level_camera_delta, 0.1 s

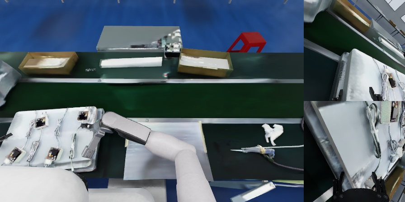R -337 701 240, -64 75 16, -73 -66 17, 70. L -772 701 192, 25 56 79, 80 -58 15, 70. Camera 793, 0 85 52, 100 -1 0

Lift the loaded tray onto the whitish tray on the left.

R491492495500499505500 L508496504503503497499
